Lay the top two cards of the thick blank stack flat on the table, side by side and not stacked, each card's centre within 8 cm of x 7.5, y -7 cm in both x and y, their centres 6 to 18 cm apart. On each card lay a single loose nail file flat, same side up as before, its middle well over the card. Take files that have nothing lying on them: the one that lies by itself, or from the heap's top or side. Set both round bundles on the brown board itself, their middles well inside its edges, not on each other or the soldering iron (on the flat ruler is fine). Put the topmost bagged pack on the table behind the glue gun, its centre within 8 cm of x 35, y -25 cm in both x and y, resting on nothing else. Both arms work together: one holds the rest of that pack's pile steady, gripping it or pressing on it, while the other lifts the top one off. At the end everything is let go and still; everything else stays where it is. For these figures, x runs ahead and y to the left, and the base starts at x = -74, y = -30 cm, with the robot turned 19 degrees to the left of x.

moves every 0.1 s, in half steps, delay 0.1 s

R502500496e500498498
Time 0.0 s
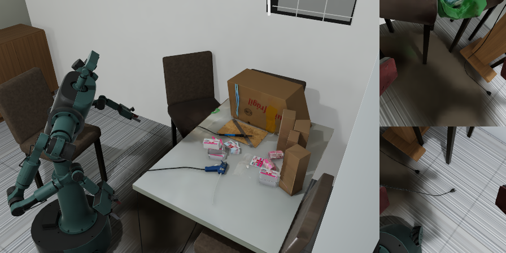C534 R414819534553584506510501401087e309782508 L410823746577563511532477408087e283787720 E500538

R512496485497502496500e501496490
R520492470493506491500e498490480
R528486455492506487500e500486470
R537480444490506485500e501482462
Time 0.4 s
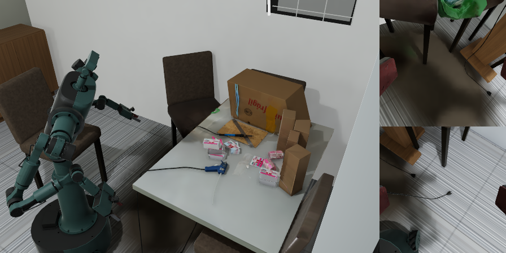C534 R417817528558581501506497400087e309780504 L410823746577563511532477408087e283787720 E500538

R544474433488508480500e503478454
R551462426487508476500e502468446
R555452424485506474500e507464438
R561438427483502470500e508456434
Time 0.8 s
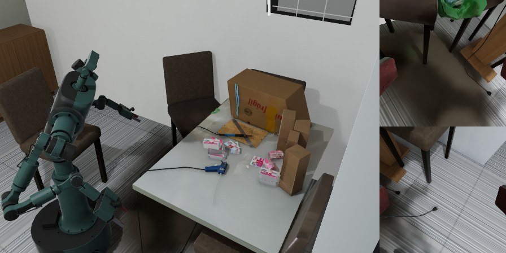C534 R428809512571570489497487401087e310773493 L410823746577563511532477408087e283787720 E500538

R567426431484496468500e510450433
R569416444484490466500e514444431
R570406458484484466500e521436428
R571398478486478466500e529430427
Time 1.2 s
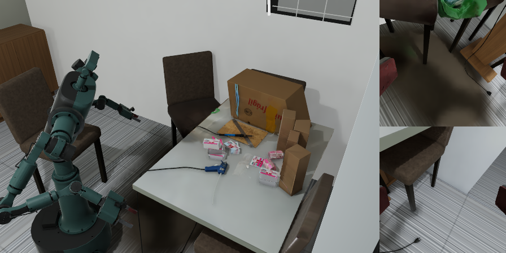C534 R442791499587548487498477403087e313761479 L410823746577563511532477408087e283787720 E500538

R566400500486470468500e534426432
R562404524485462472500e540420434
R553412543486458480500e548416437
R543424560488452486500e555414442
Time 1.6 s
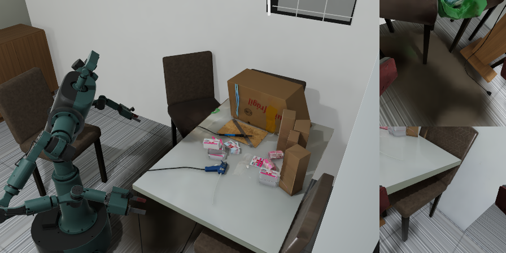C534 R455770503595529508517468407087e321744465 L410823746577563511532477408087e283787720 E500538

R529440574489448495500e558412451
R516460583486448502500e566410458
R504476587485448508500e571412466
R492496584480446516500e576412473
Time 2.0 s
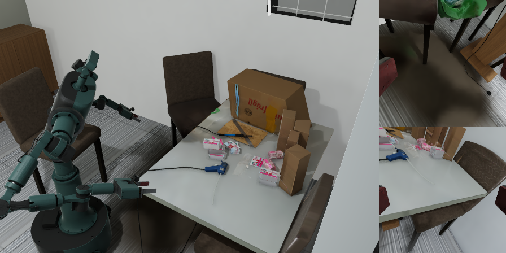C534 R459760519588530538547462420087e333728456 L410823746577563511532477408087e283787720 E500538

R481510572477450523500e579416481
R473522561475454527500e582418490
R468530549470458529500e585422498
R468534532470466535500e586428506
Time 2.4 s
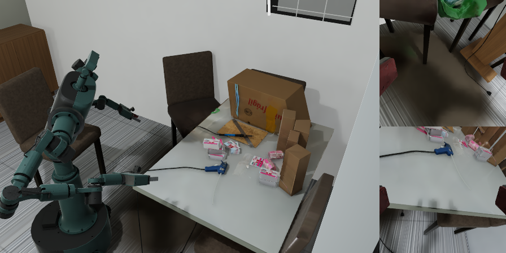C534 R453764535558556560581465453087e352708453 L410823746577563511532477408087e283787720 E500538

R470534517466472532500e585436512
R471532503464476530500e582442518
R477528491462480530500e580448524
R484520482460486528500e577450529
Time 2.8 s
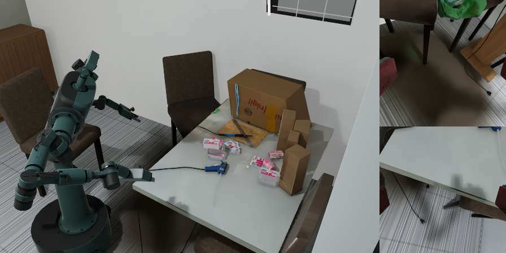C534 R447772537530582549595479477087e370695456 L410823746577563511532477408087e283787720 E500538

R490510479461490522500e571456531
R497506477464494518500e567464532
R501500476466496514500e561470531
R505496476468498512500e555474533
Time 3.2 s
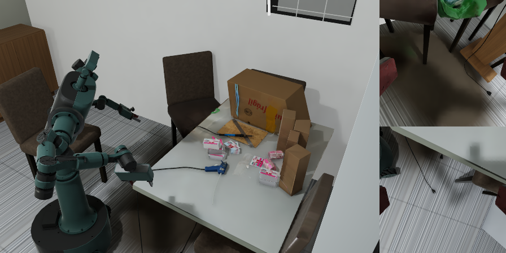C534 R445774532516594529598488484087e383687462 L410823746577563511532477408087e283787720 E500538

R509492479471500509500e549478530
R508490483475500505500e541484527
R510490487479500504500e533486524
R509490489484502502500e526490519
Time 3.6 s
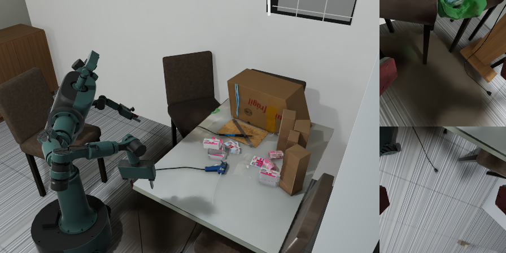C534 R447772528509599507599492486087e394683468 L410823746577563511532477408087e283787720 E500538

R507490493488502501500e518492514
R505494495494500501500e509496507
R502496498e504498502
hold
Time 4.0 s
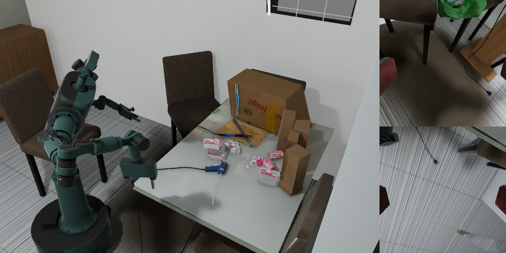C534 R448772527509600502599492485087e397682470 L410823746577563511532477408087e283787720 E500538

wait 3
Le500500502
L504498500500502500500e501502510
L508494499498504498500e501504522
L512492499496506498500e502504532
L514490498496508498500e505506545
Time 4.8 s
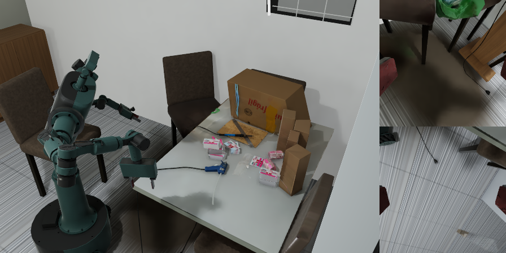C534 R447771527508600502599492485087e397682471 L411823746578563508529476407087e283787725 E500538

L520486498497512496500e507504555
L522484499497514496500e511504564
L525480497497514496500e516502572
L527476497497516496500e519500581
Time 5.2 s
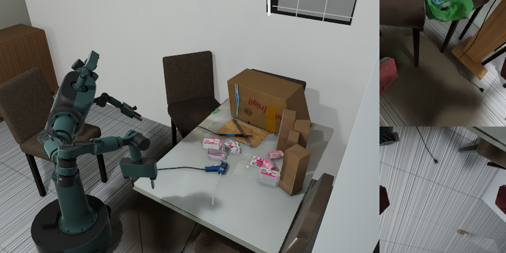C534 R447771527508600502599492485087e397682471 L415820745580561499520472406086e286788739 E500538

L529470495494516497500e526496588
L531466496494518497500e533492595
L531462494497520496500e537486597
L531456492496520498500e542478600
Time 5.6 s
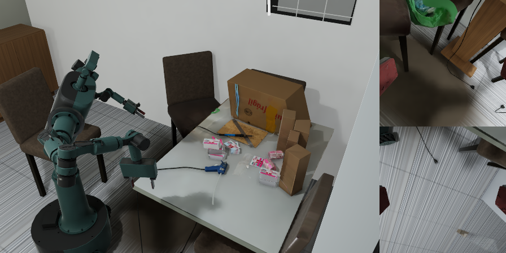C534 R447771527508600502599492485087e397682471 L422813744580558485506468405086e293786758 E500538

L531450490498522500500e552470605
L530444487498524500500e556460605
L526442485498524500500e560450602
L523438479500524502500e565440598
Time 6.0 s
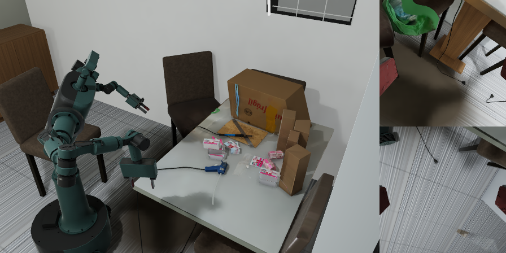C534 R447771527508600502599492485087e397682471 L428802742576558471490466407086e304777780 E500538

L519436476502522504500e570432591
L515434474502524504500e572420585
L508432469503524506500e571410577
L500434466505522509500e573400567
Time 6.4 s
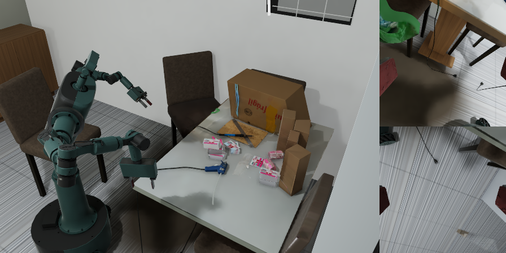C534 R448771527508600501599492485087e397682471 L431787736568561458475466409086e319761798 E500538

L494436463507522509500e572390557
L487438460509522509500e569384545
L479442457508520513500e567378532
L471448456510518513500e564374520
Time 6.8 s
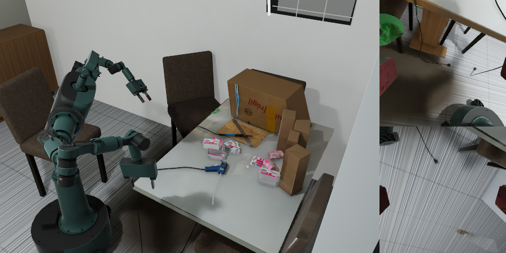C534 R448771527508600501599492485087e397682471 L429775728557567452465467412086e332740808 E500538

L463454455514518514500e558372507
L457462457516516518500e555370497
L450470460516514518500e548372486
L450474466516512516500e535376474
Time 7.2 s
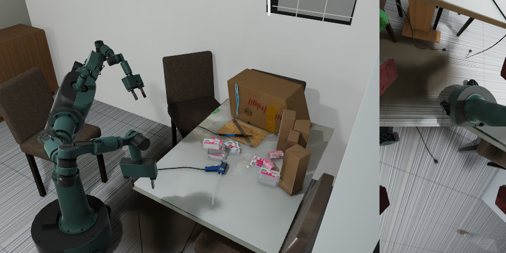C534 R448771527508600501599492485087e397682471 L420766718542578453458471414086e344713809 E500538

L445478469518510516500e529380463
L441488475520508517500e524386454
L440494479520504519500e518392448
L439498485520502517500e515400441
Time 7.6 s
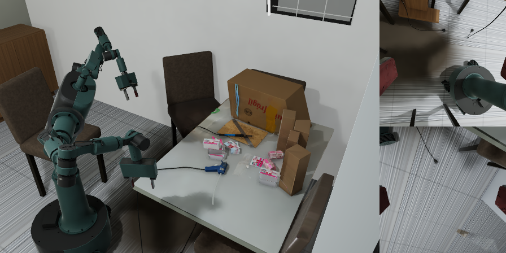C534 R448771527508600501599492485087e397682471 L406762711526589463456477413086e350685799 E500538

L439504489522502517500e508408436
L442506495522500517500e506416434
L444508499520498515500e500426436
L447508502519496512500e495436437
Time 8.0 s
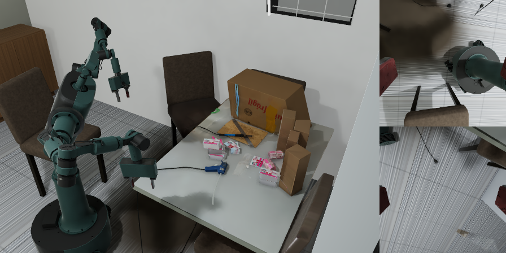C534 R448771527508600501599492485087e397682471 L393763710515596478458486410086e352667786 E500538

L451508504519496512500e495442437
L457510507517494512500e495452441
L461508507515494510500e494460447
L465508508513496508500e494468453
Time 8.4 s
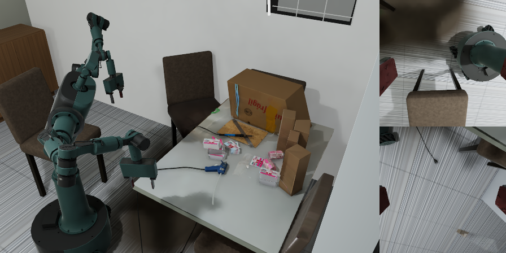C534 R448771527508600501599492485087e397682471 L383765711507599490463493408086e351656774 E500538

L473508509511496505500e495474461
L479506508509496505500e496480467
L483502504506496503500e497486477
L492502503e497492488
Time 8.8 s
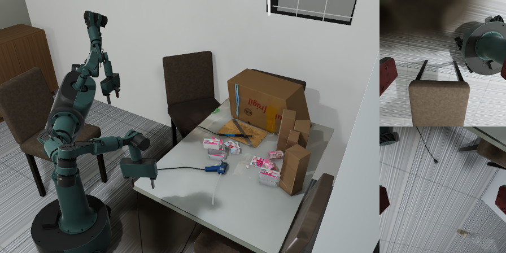C534 R448771527508600501599492485087e397682471 L378766712503600497465498406086e350651767 E500538

Le501496494
hold
hold
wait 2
E460623
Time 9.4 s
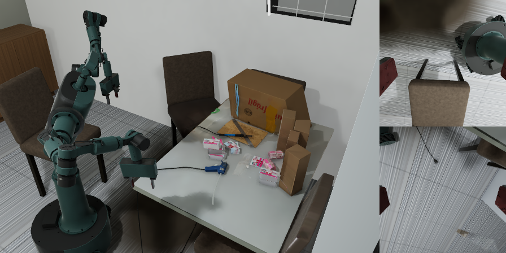C534 R448771527508600501599492485087e397682471 L378766712503600497466499406086e349651766 E498545

E460623
E485577
E499519
hold
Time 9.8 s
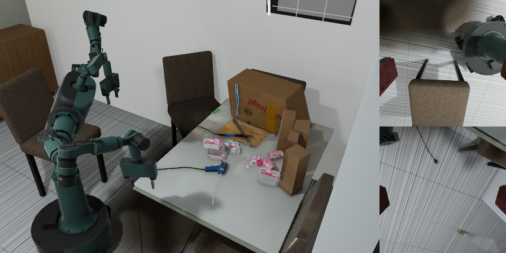C534 R448771527508600501599492485087e397682471 L378766712503600497466499406086e349651766 E492563

hold
B505500500
B510500501
B515500500
B518500500
B519500500
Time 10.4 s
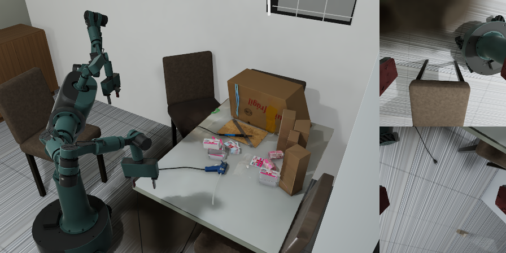C534 R450771527508600501599492485087e400682471 L381766713503600497466499406086e352651767 E492563

B519500500
B519500500
B518500500
B518500500
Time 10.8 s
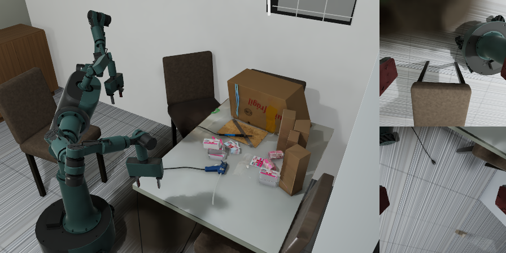C534 R455771528508600501599492485087e405682472 L386766713503600497466499406086e357651767 E492563

B518500500
B519500500
B519500500
B519500500
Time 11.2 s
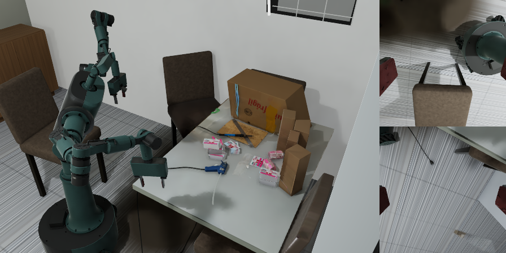C534 R460771528508600501599492485087e409682472 L390766714503600497466499406086e361651768 E492563

B519500500
B518500500
B518500500
B518500500
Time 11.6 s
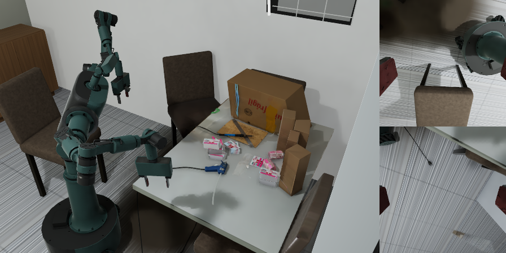C534 R465771529508600501599492485087e415682473 L396766714503600497466499406086e367651768 E492563

B519500500
B519500500
B519500500
B519500500
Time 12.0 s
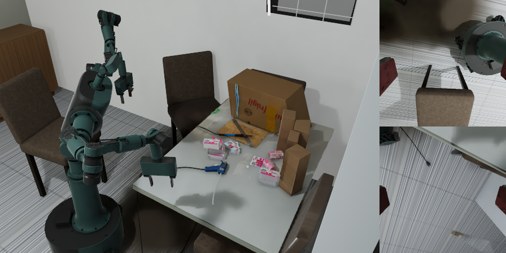C534 R470771530508600501599492485087e420682473 L401766715503600497466499406086e372651769 E492563

B518500500
B518500500
B518500500
B519500500
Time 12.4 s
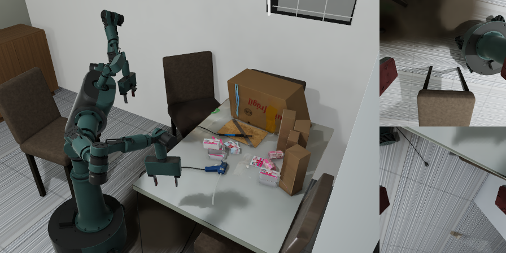C534 R475771530508600501599492485087e425682474 L406766715503600497466499406086e376651770 E492563

B519500500
B519500500
B519500500
B519500500
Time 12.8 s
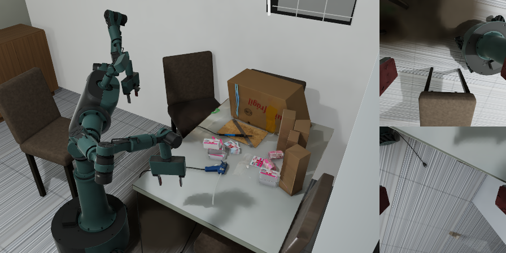C534 R480771531508600501599492485087e430682474 L411766716503600497466499406086e381651770 E492563

B519500500
B518500500
B518500500
B518500500
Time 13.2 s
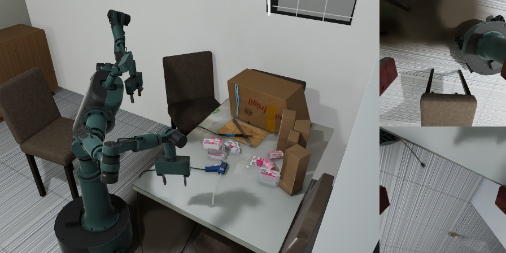C534 R485771532508600501599492485087e434682475 L415766717503600497466499406086e386651771 E492563

B518500500
B519500500
B519500500
B519500500
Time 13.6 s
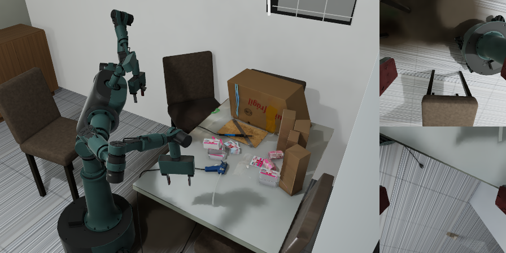C534 R490771532508600501599492485087e439682476 L420766717503600497466499406086e391651771 E492563

B519500500
B518500500
B518500500
B518500500
